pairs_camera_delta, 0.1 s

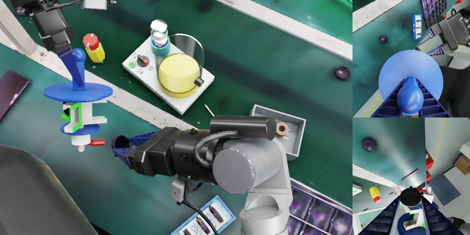R -106 59 673, -75 3 66, -58 45 -68, 41. L -186 -70 634, 36 81 46, 40 31 -86, 22. Camera 869, 0 -32 -95

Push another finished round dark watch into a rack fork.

R: position x=-23 y=-13 z=-45 rotation rx=-0.7 ry=-13.9 rz=+6.1 grip=-11 | L: position x=+0 y=+0 z=+0 rotation rx=+0.1 ry=+0.0 rz=+0.0 grip=-22
